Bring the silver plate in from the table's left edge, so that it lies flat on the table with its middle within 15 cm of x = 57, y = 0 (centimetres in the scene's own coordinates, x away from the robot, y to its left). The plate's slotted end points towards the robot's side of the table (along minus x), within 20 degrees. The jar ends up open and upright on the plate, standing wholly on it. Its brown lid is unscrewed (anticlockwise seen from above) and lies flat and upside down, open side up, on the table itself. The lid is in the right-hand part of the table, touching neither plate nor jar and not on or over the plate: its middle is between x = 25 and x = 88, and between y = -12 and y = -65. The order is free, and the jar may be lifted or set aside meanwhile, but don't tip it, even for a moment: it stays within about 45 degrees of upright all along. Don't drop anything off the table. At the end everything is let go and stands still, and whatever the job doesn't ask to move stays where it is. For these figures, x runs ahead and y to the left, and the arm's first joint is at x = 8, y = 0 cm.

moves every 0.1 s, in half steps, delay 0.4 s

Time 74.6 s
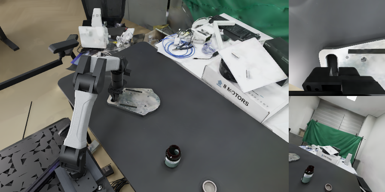C550 R458718418493600505595508470000

R599492419491466474500
R605492411488464473500
R610492410488462473500
R606490415488460473500
R605490417488460473500
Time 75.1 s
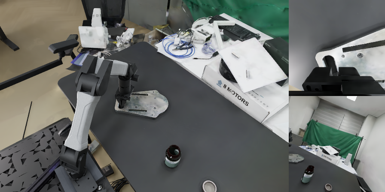C550 R468718407494600505596508472000

R605488417487460472500
R609488418488460471500
R616488407487450472500
R619486405485456470500
R611486411484458469500
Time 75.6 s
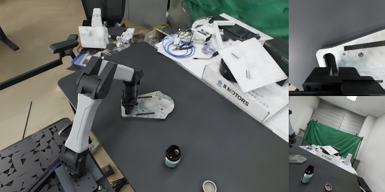C550 R477718398493600505600507493000

R597486420484462472500
R584486432485468473500
R569486442486480475500
R563486447486484478500
R560486450488488479500
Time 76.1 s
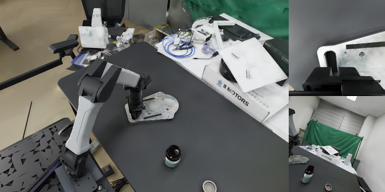C550 R488718388495600505598504520000

R560486450488488479500
R560486447488490479500
R570484446489490475500
R564484443488488476500
R561484446486492478500
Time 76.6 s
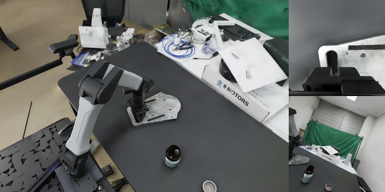C550 R492718385496600504594502533000

R552484453488496479500
R545484460489500481500
R535484470492502481500
R532484473493504482500
R527484477494504484500
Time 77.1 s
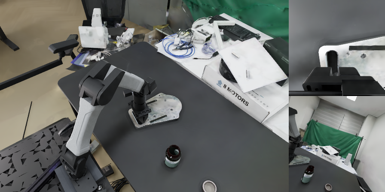C550 R496718382497600503591501541000

R500500500500500500500
hold
hold
R504500502
R504500502
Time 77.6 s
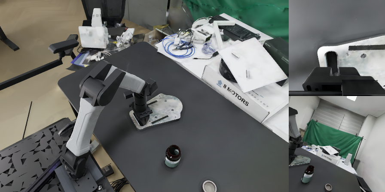C550 R497718380499600501591500542000

R504498502
R504498502
R504498502
R504498502
R504500502
R504500502
R504498502
R501494504
R498490510
R493476516
R489460525
R492436525
R499416533506504492500
R513398528514512488500
R526380525520520483500
R539368512524532479500
R548368501527542480500
R552372487527550480500
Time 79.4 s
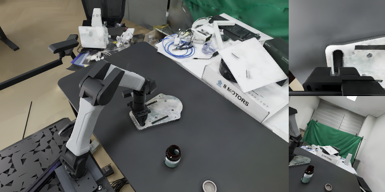C550 R493715378493600494590509542000

R548376483526552481500
R543384482527554480500
R543388482527554480500
R540404479529554481540
R540418479527554482540
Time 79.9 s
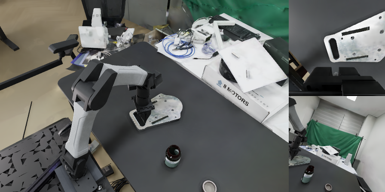C550 R498698372496600498597504523000

R536432477527554482540
R533442477527554482540
R533446477527554482526
R528452474525554484515
R522460471524552485500
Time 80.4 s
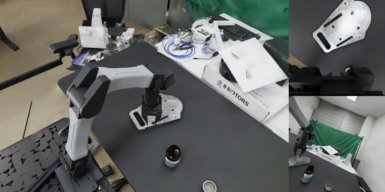C550 R505687361503600504599498489039

R521462469522552486500
R521462469524552488500
R524462469524554485500
R524462469524554485500
R523460468524552485500
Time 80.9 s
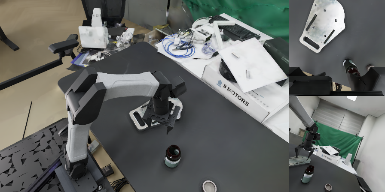C550 R511684352511599509590494456075

R522460471521550485500
R520460478521546485500
R517462489520538486500
R513462494517532486500
R513462497517526486500
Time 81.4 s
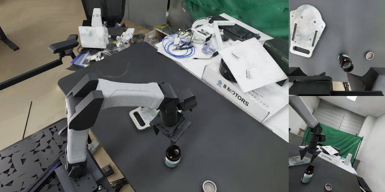C550 R517683341518598510569495428075

R513462500516522484500
R513460500516520484500
R513460502514518486500
R513460502513518484500
R515460503513518484500
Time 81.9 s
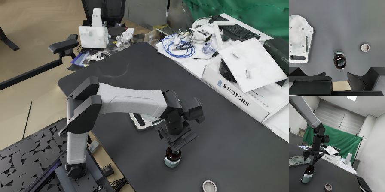C550 R519683334521597510552497415075

R514460507513514484500
R511460509511510485500
R510460515510506484500
R510460515510504484500
R510460515510502484500
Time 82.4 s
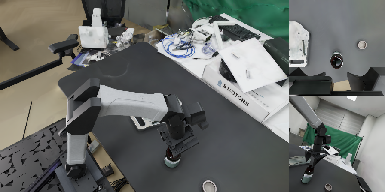C550 R520683331523597509543499409075

R509460516510502484500
R506466513508502488500
R501478510506502492500
R500494506
R498502504
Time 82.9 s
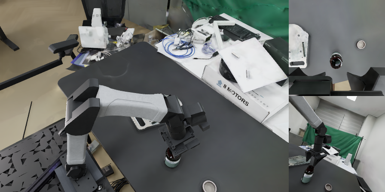C550 R521681331526596510540499408075

R497504503
hold
hold
hold
hold
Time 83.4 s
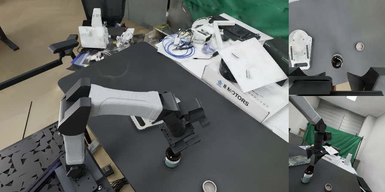C550 R522678333530594513539500408075

R504512499
R506524498
R509542498
R509552498
R504554499498498507500
R502558499496498511500
R502556499496498511500
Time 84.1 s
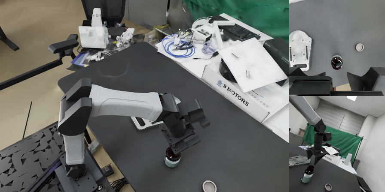C550 R523679333532594513539500408075

R502550499498498510500
R502544499498498510500
R500542500498498510500
R501542502498498507500
R500540500498498507500
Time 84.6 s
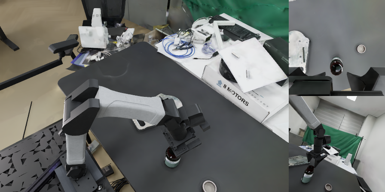C550 R525685333533593514539500408075

R497540500498498510500
R499542498498498510500
R499538498496498508500
R497530500498498507500
R494526500498498507500
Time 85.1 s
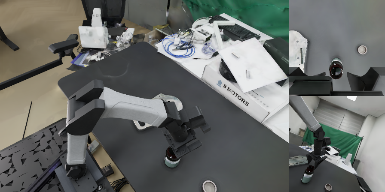C550 R526688334533593514539500408075

R496526498498500507500
R495526497498500507500
R496526498498500507500
R496522498498498507500
R496514498
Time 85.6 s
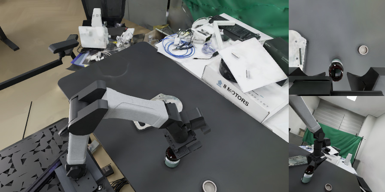C550 R527690334533593514539500408075

R499506498
hold
hold
R500500500498500501460
R500500500500500500460
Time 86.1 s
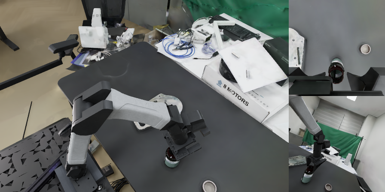C550 R526693334530594513539500408075

R502500499500500500460
R500498497500500500460
R500498500500500500460
R500498500500500500460
hold
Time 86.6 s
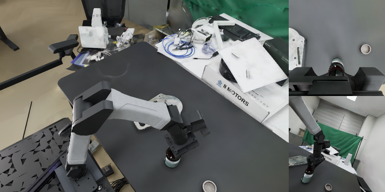C550 R526693334530594513539501408045

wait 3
R501486507
R500474516
R500446534499498498490
R508418556500498494490
R522412581502492487490
R529416590506492482490
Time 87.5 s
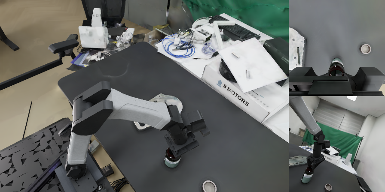C550 R525693334529595513539501408045

R523432586503492485490
R514452585504488489490
R514466588502486490490
R512476592502484490490
R511476572502488490490
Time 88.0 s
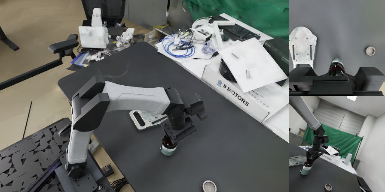C550 R522684345524596515546502411045

R511474572502488490490
R513472578504486489490
R513474593504482489490
R511474578505486490490
R509474579505484490490
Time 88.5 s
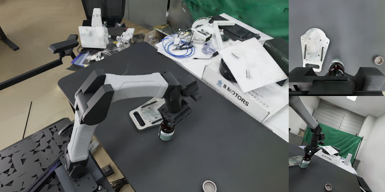C550 R521683361522596518558502418045

R510474580505484490490
R510474596505480490490
R508474580506482492490
R506476581506480492490
R507474583506480492490
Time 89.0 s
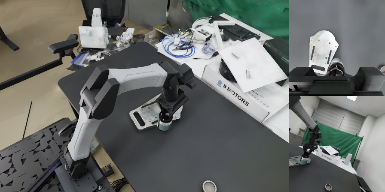C550 R521683375520596520567502426045

R508476593508478491490
R505476577508482491490
R502480567508484491490
R505482559508486494490
R508484556508486494490
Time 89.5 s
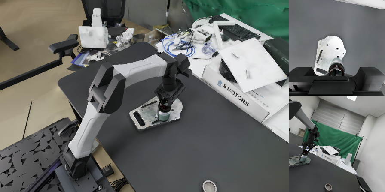C550 R520683389517596522576501435045

R506492547508488494490
R504496536508492494490
R505494527509494492490
R507494523509496492490
R499500517506496495490
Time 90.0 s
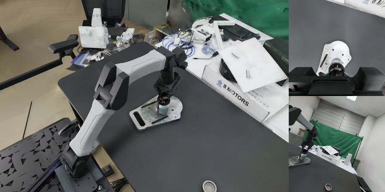C550 R520685399515596523582501442045

R493504511
R495498512506496498490
R496494514506496498490
R495498512506496498490
R495496512
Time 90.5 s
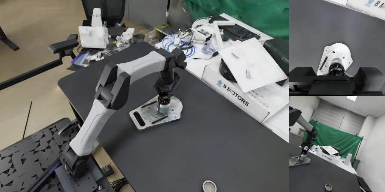C550 R521688401516595525583500444045

R493496511
R492496509
R492496509
R492496509
R494496508
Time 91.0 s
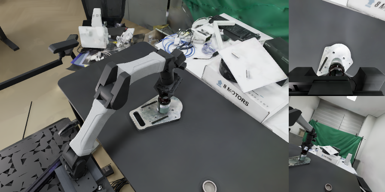C550 R521689402517595526583500444045

R492496509
R494496508
R494496508
R494496508
R494496508501500502531
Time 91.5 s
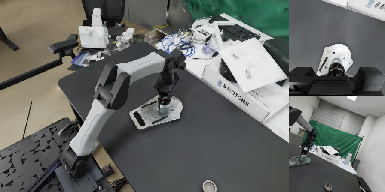C550 R521689402517595526583500445045

R495496507501500502531
R497496505500500500529
R503496497499502498508
R509496492
R509496492
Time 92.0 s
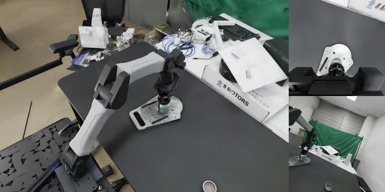C550 R520689403517595527584500446056

R509496492
R509496492
R509496495
R505486493
R502476493
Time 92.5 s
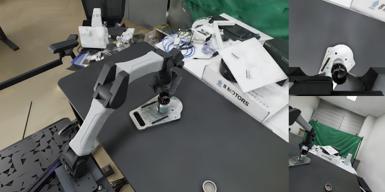C550 R519689404516595528585501447074

R496450485503502497500
R492422481508504494500
R480388467515506487500
R466366453520510483500
R452368444521512482500
R448382442523512483500
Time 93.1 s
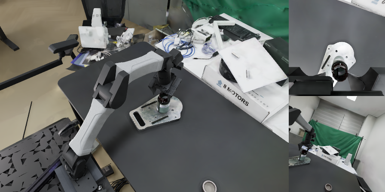C550 R517688402514596525585502447074

R456420451517510489500
R469448461512510492500
R485480479507506496500
R491500486
R498504491
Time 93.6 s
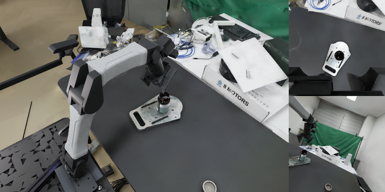C550 R509663393525590536582500443074

R498502491
R499500493
R499500493
R499498496
R500496497
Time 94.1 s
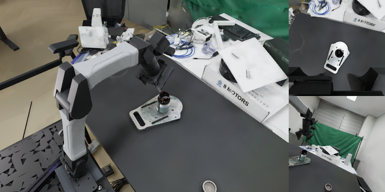C550 R506658390528588539580500441074

R500496500
hold
hold
hold
hold
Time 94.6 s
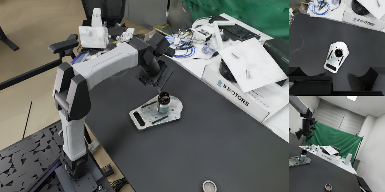C550 R506658389529588539580500440074

hold
hold
hold
hold
hold
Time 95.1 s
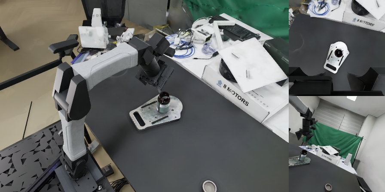C550 R506658389529587539580500440074

hold
hold
hold
hold
hold
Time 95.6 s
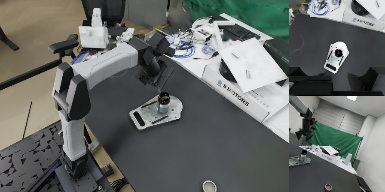C550 R506658389529587539580500440074

done
